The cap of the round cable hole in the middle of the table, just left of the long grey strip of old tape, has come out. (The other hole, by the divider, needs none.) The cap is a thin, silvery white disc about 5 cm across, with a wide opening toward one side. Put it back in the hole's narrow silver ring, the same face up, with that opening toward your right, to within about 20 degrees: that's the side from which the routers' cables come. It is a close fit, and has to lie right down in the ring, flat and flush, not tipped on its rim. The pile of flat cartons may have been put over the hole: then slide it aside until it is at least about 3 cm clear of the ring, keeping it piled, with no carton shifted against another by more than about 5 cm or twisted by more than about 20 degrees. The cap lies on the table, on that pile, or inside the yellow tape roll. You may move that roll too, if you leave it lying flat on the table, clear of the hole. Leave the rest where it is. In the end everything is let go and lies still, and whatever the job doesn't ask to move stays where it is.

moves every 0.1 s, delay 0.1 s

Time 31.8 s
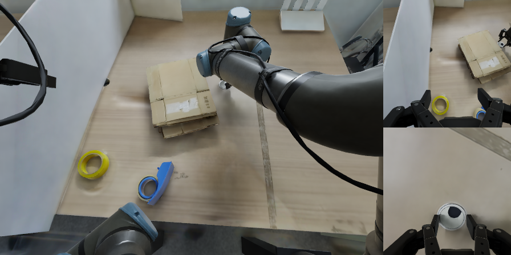C564 R532665388501600499538499408055 L418566309503587548600502491088

R500443501501500501532
R500443500500500500519
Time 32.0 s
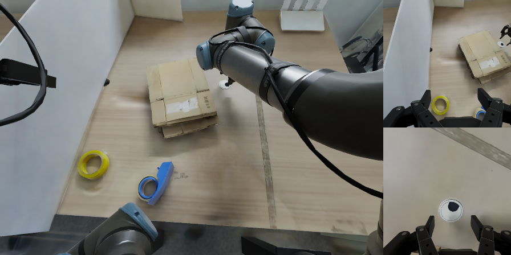C564 R532656388500600500538500408075 L418566309503587548600502491088

R500464501500500500507
R500485500
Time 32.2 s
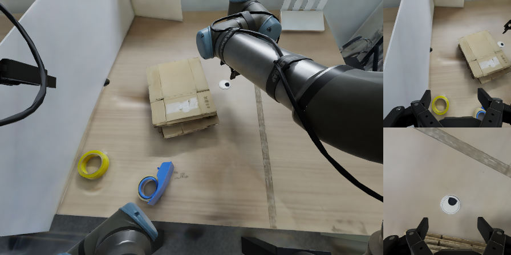C564 R532646388500600500538500408087 L418566309503587548600502491088

hold
hold
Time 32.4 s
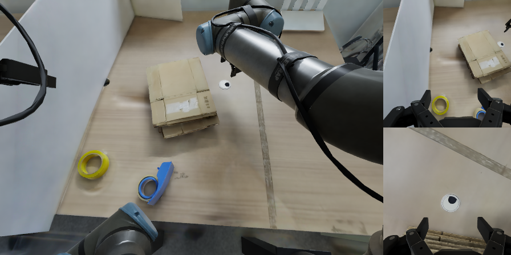C564 R532645388500600500538500408087 L418566309503587548600502491088

hold
hold
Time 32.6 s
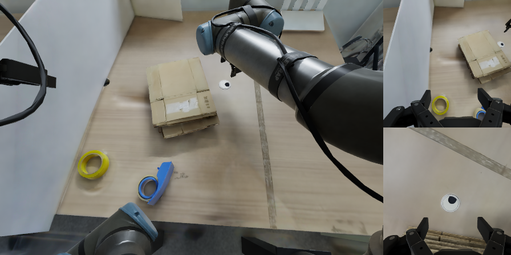C564 R532645388500600500538500408087 L418566309503587548600502491088

hold
hold
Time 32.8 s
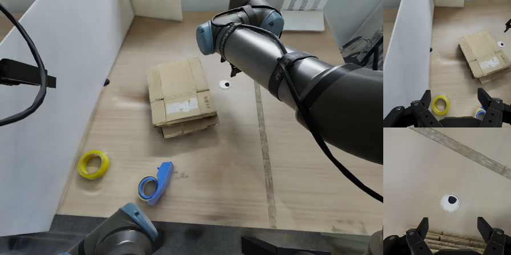C564 R532645388500600500538500408087 L418566309503587548600502491088

hold
hold
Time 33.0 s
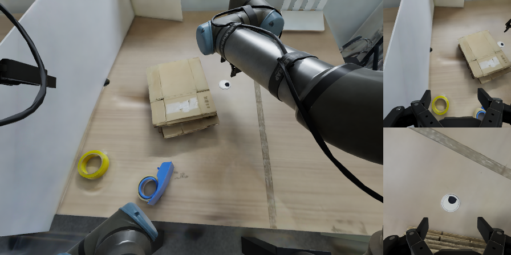C564 R532645388500600500538500408087 L418566309503587548600502491088

hold
hold
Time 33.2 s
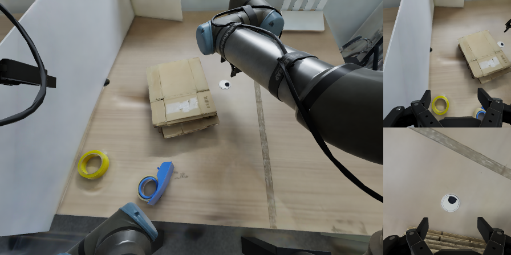C564 R532645388500600500538500408087 L418566309503587548600502491088

hold
hold
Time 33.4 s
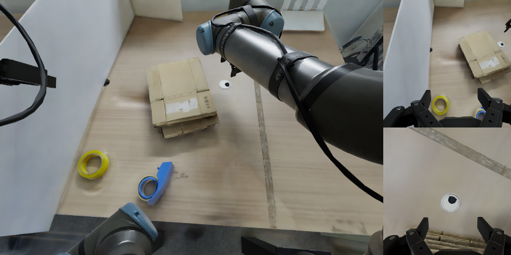C564 R532645388500600500538500408087 L418566309503587548600502491088

hold
